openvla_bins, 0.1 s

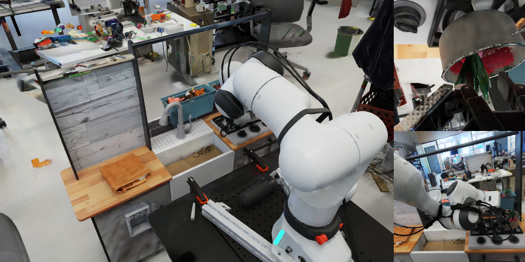R 304 -155 1502, 32 8 94, -78 -54 32, 37. Camera 1072, 0 -77 -64

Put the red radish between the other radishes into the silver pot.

128 128 127 128 128 128 104
